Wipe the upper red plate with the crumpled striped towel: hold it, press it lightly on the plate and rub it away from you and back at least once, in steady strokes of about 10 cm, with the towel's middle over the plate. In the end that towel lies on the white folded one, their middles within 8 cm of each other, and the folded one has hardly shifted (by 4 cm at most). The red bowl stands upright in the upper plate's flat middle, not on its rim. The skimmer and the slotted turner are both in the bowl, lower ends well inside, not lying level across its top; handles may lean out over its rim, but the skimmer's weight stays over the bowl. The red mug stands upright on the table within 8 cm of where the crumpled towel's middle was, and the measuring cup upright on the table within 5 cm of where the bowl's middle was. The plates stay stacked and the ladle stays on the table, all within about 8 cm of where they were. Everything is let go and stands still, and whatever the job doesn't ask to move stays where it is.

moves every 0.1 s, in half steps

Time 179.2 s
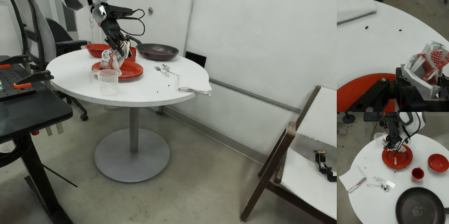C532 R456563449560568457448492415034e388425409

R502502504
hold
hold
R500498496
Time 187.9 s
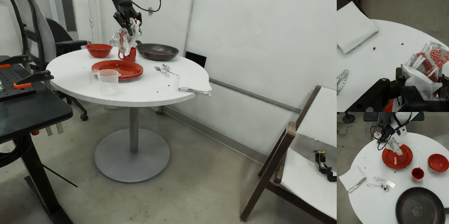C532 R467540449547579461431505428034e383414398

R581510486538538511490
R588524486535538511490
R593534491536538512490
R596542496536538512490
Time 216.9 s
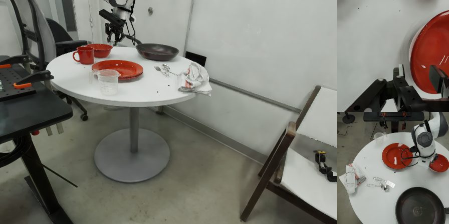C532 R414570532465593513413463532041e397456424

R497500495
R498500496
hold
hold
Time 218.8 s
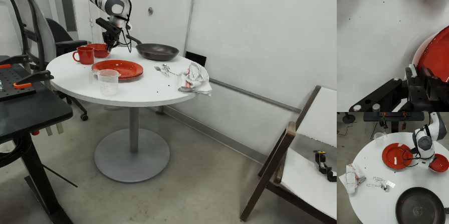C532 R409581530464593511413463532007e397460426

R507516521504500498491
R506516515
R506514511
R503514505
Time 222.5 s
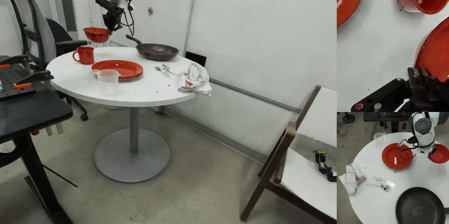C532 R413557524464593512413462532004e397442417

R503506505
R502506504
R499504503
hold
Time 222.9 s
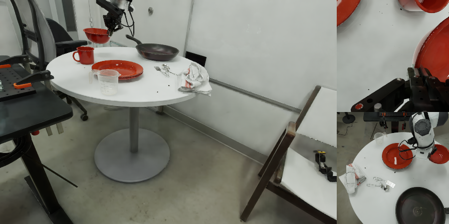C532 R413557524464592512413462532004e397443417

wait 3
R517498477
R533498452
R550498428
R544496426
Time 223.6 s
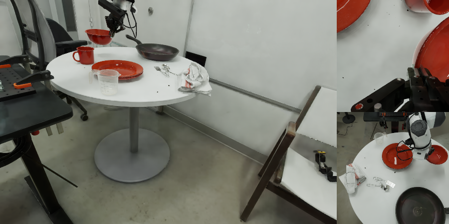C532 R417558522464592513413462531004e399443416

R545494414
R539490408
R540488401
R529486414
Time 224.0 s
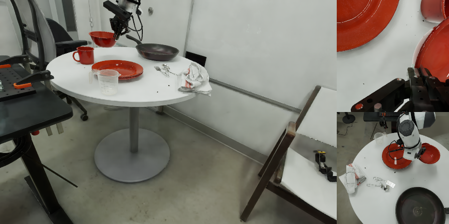C532 R426559513464592513413461531004e402441411

R529490411
R530494409
R535498401
R528496412
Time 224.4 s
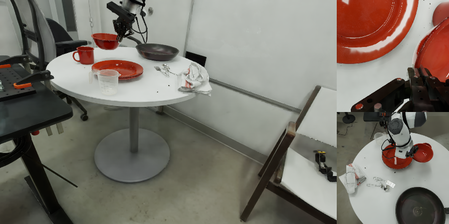C532 R432559503464592513413461531004e404438406

R531500410
R530502409
R535506404
R526504418
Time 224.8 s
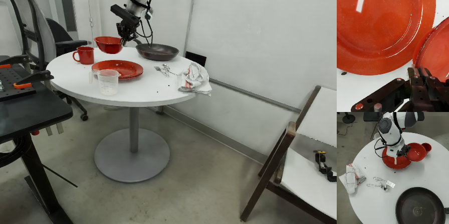C532 R440562492464592513413461531004e406436401

R529506414
R530506413
R534508407
R524504419
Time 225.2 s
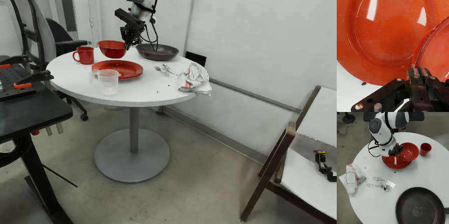C532 R447565482464592513413462531004e409436397

R526510418
R524516419
R527520419e501484477
R519518430e498486480
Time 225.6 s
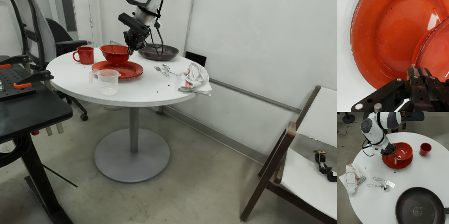C532 R453568472464592512413462531004e411436394

R510526447
R501530461
R495534471
R494534476
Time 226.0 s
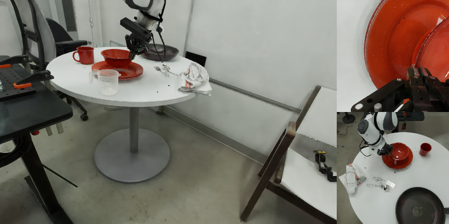C532 R456572468464593512413462531004e411438393

R493528479
R495524482
R494520485
R495518487
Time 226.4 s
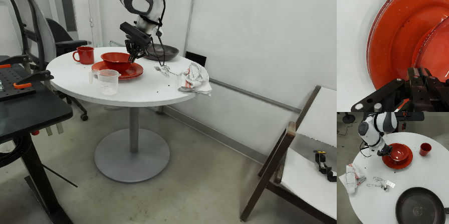C532 R455575467464593512413462531004e413439394

R495518487
R496518488
R496518488
R496512488
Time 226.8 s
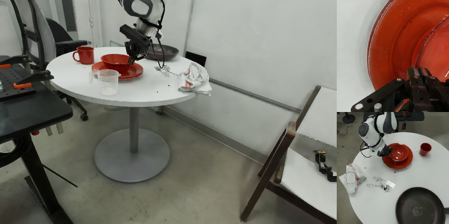C532 R455577466464593512413462532004e413440394

R499508489
R499504489500502500532
R499504489500502500532
R499504489500502500530
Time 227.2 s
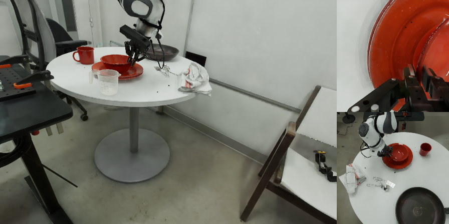C532 R455578466464593512413462532015e413441394

R497504490500502500521
R497504490500500500512
R495504491
R493504492
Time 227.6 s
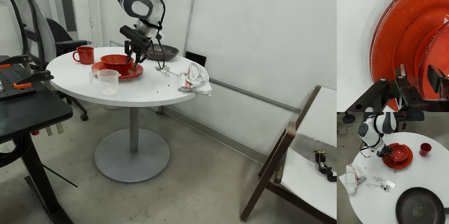C532 R456578465464593513413462532036e413441393

R493502495
R495500498
R497498499
R498496501
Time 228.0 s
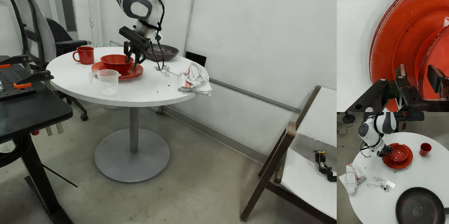C532 R455579465464593512413462532036e414441393

R498496501
R498496501
R498496501
R500496500
R500496500
R501496497
R501496497
R501496497
hold
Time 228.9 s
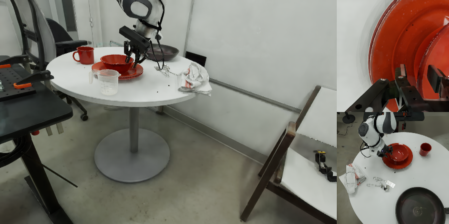C532 R455578465464593513413462532036e414441393

hold
hold
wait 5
R519458494
R537416489
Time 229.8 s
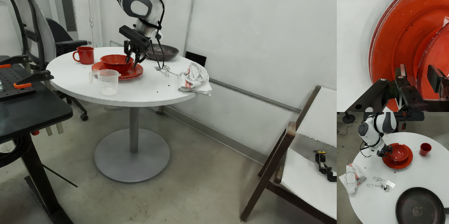C532 R456577465465593513413462532036e413440393

R562412501503498496500
R579422516506494494500
R587448530510490493500
R589478543511488492500
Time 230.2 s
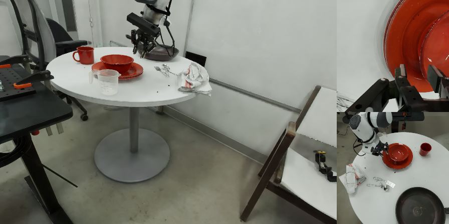C532 R466564466469594515410466529036e412436391

R593496550512488493500
R596508555512488493500
R576518548510490497500
R579520549512490496500
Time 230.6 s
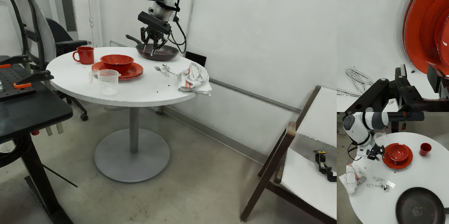C532 R477562470473595518408470523036e414440391

R583518553512490496500
R593514559512488493500
R575514550511490494500
R579518553511490494504
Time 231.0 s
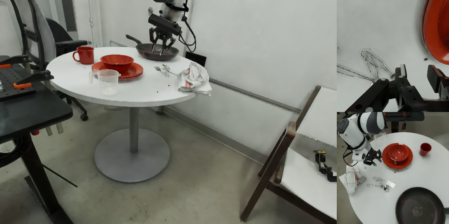C532 R488561475477595523405473517036e418448393

R582522556512488493500
R592522561513488491500
R574524553510490493500
R558554544511490492500
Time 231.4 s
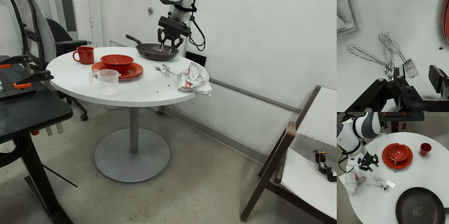C532 R499561480481594527403477512040e420458395

R542582536513488491500
R533600532514486488500
R530586529512490489500
R523580526510494493500
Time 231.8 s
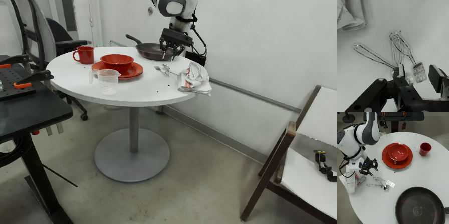C532 R502571482482594530402480505040e422467397

R518568524506496494500
R516560521504498495500
R516556521504498495500
R513552520504498495500
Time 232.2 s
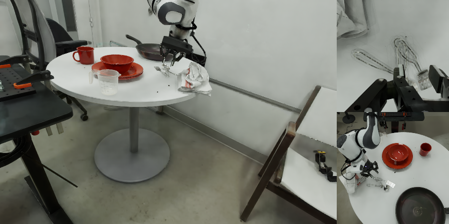C532 R502578482483593531402480504040e423472397

R513546520504498495500
R511544521
R511540521
R511540521
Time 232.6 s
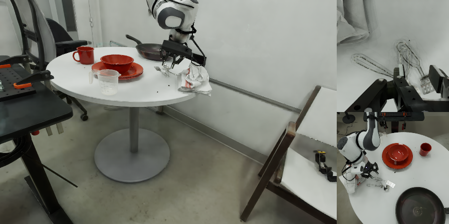C532 R502581482483593532402480504040e423475397

R510540519
R510536519
R510530518
R510526518
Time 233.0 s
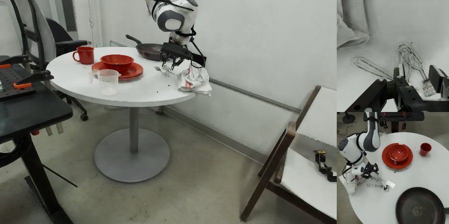C532 R503583482483593532402480504040e423477398

R508522519
R508520519
R508520519
R509518516
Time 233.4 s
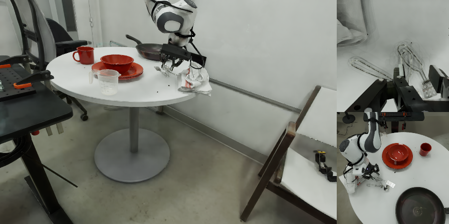C532 R502585484482593532402480503040e422479399

R515510510
R521498505
R521488500
R516486496
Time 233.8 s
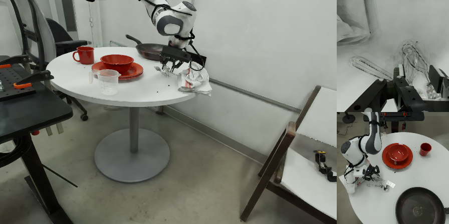C532 R503587485484593533402482503040e422483400

R507490496
R498496496
R493500495
R491500496
R491500496
R492500498
R492500498
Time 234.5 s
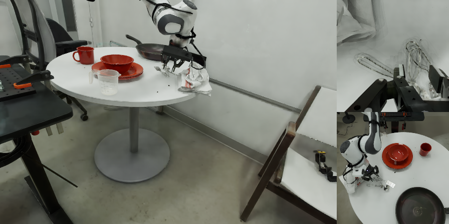C532 R505586485485593533401483503040e422483400

R494498497
R494498497
R495498496
R496496497
R496494497
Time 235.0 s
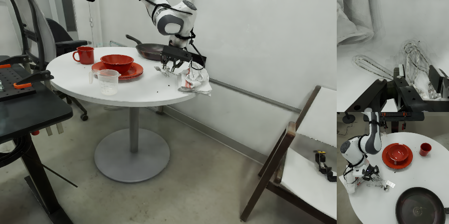C532 R504587485484593533402483503040e422483400

R499494498
R499494498
R499496498
hold
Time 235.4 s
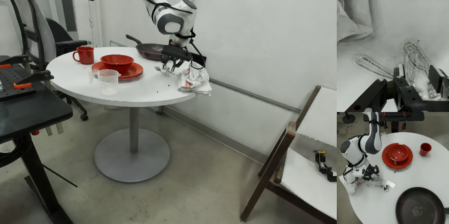C532 R504586485484593533402483503040e422482400

hold
hold
hold
hold
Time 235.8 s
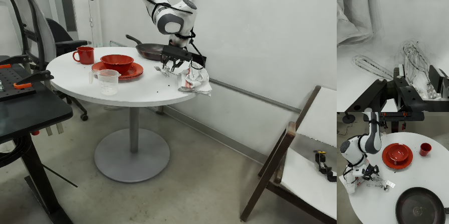C532 R504586484484593532402482503040e422482400

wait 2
R501508502500498500491
R501514502497496499491
R503520501497494499493
R504524500
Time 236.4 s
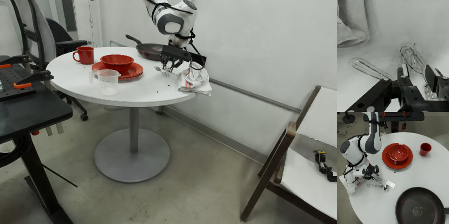C532 R502587484482593531402481502030e422482400

R508528502
R511530503
R512530505
R513528507500496496500
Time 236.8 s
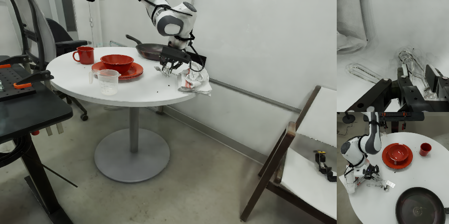C532 R502588483481593531402480502030e422483400

R515526506499498494500
R515522508499498494500
R514520509501496493500
R516516509501496493500
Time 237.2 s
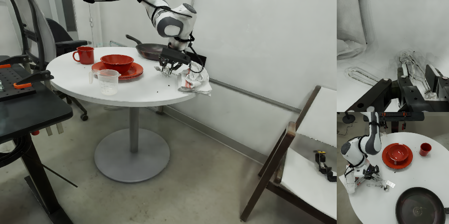C532 R501590483481593531402480502030e422484400

R516516509501496493500
R516516509501498493500
R514516509501498493500
R515512508501498493500
R521506505501498493500
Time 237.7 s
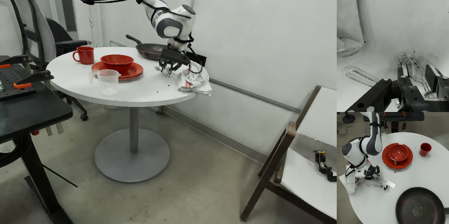C532 R501591484481593531402480501030e421485400

R521506500
R520502498
R515502499
R512502496
